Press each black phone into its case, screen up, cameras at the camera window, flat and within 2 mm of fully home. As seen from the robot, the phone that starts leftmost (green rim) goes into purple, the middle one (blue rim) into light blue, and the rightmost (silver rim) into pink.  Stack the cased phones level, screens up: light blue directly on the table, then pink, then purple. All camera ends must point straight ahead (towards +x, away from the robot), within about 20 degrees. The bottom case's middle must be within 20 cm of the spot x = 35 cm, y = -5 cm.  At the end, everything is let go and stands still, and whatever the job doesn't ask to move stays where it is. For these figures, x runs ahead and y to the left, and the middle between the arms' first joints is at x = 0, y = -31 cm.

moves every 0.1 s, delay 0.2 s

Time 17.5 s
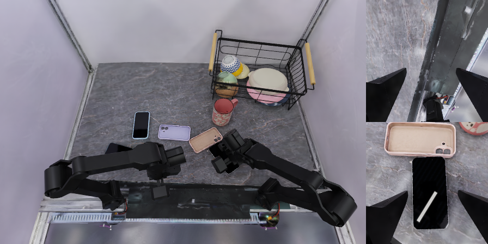C561 R541731337477590536584500554086 L471714306499600499521499402085

R499511499
R500507500
R500505500
R500502501
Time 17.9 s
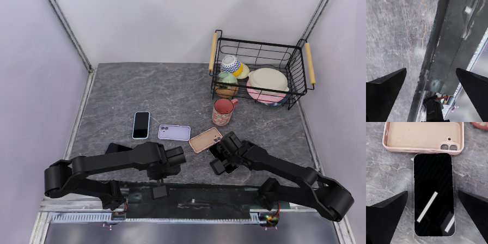C561 R540735336476590536584501555086 L471714306499600499521499402085

hold
hold
hold
hold
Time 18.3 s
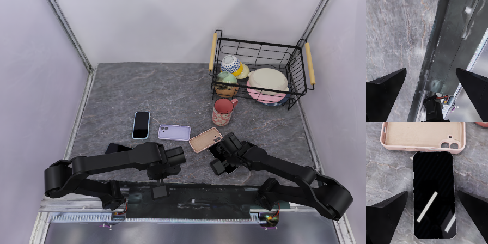C561 R540735337476590536584501555086 L471714306499600499521499402085

R500500500500499500475
R500500499500499500475
R500500500500500500488
R500500500500500500493
R500500500500500500493
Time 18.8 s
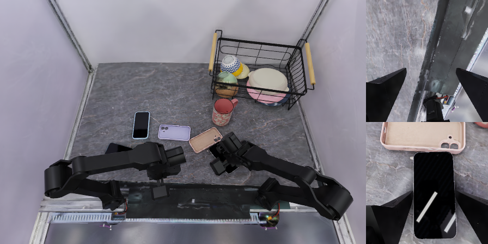C561 R540735337476590536583500555068 L471714306499600499521499402085

R500500500500500500493
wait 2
R500490500
R500479500
R495470503497509500490
R491469505494517500490
R483480511490532500490
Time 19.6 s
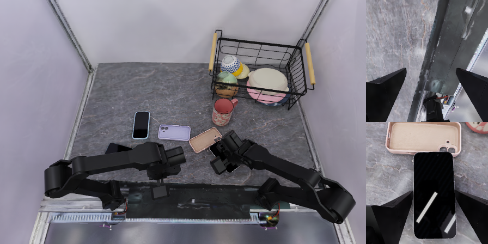C561 R539727337479592534587502549068 L471714306499600499521499402085

R477493514488543499504
R474499516490550498500
R474500517493552497500
R474500517498552496500
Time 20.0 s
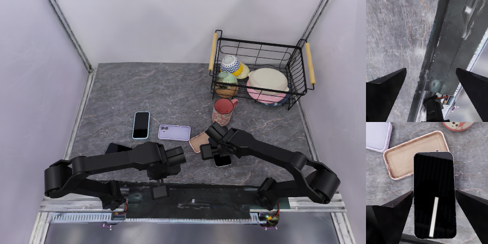C561 R531724341497596529600504500067 L471714306499600499521499402085

R474500517501553495500
R475502516505551495500
R476504515507549494500
R483504510507535495500
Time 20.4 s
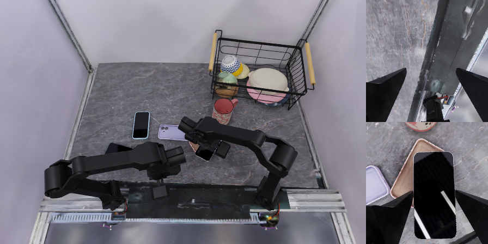C561 R520725349525594522569498428067 L471714306499600499521499402085

R488502508506521497500
R497502503502508498500
R499500501501503499500
hold
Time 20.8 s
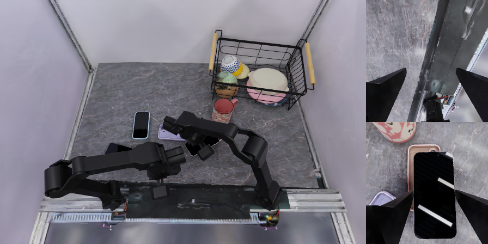C561 R515726351535592520547501412067 L471714306499600499521499402085

hold
hold
hold
R507503510495500501500
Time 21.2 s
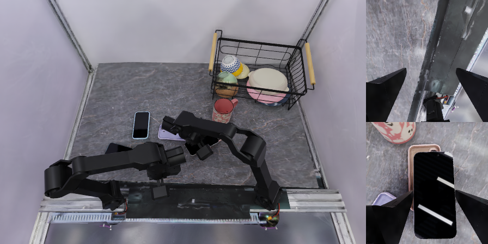C561 R515726351535592520547501412067 L471714306499600499521499402085

R513506518490499502500
R514507519489499502500
R511506515492499502500
R506506507496499501500
R502507502
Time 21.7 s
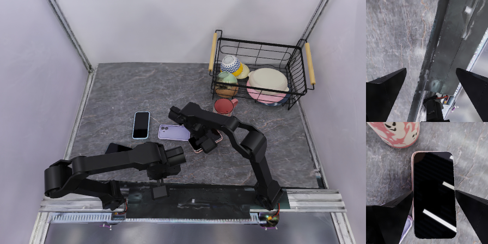C561 R520728357532594508548491413067 L471714306499600499521499402085

R500506500
R499505502
R501504502502501501500
R501504502505501502500
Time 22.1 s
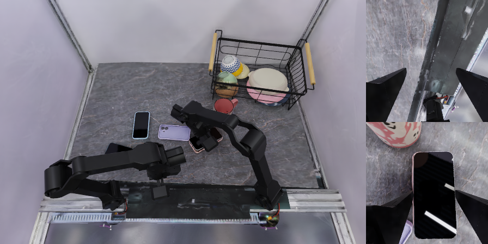C561 R521731359532594508549490413067 L471714306499600499521499402085

R502504501507500501500
R501504501508500500500
R501505499506500497500
R501504499504500495500
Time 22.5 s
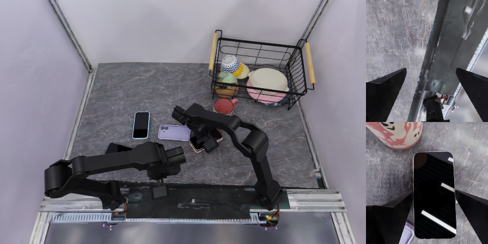C561 R521732359531594515548498413067 L471714306499600499521499402085

R501502500502500496500
hold
hold
hold
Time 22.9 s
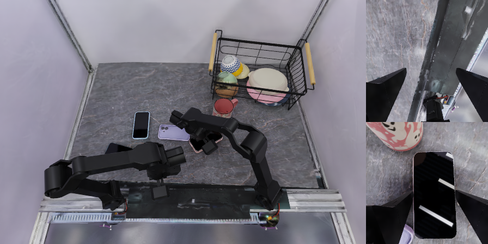C561 R521733359535592519549500413067 L471714306499600499521499402085

R501500499500500500514
R501500499500500500512
R500495500500500500508
R500490500
R499491500
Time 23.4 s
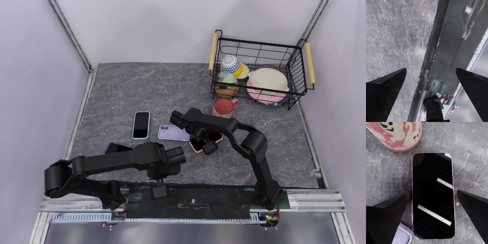C561 R522732359535592519549499413078 L471714306499600499521499402085

R500496499
hold
hold
hold
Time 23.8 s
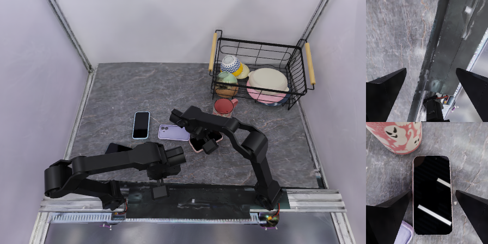C561 R522731359536592518548499413078 L471714306499600499521499402085

R500499499502500500472
R501500499503500499472
R501503500503500499485
R500505499502500500506
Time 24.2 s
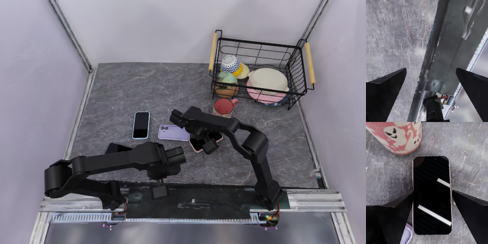C561 R522731358536591521549500413047 L471714306499600499521499402085

R500507499
R500508500
R500507500
R500508500
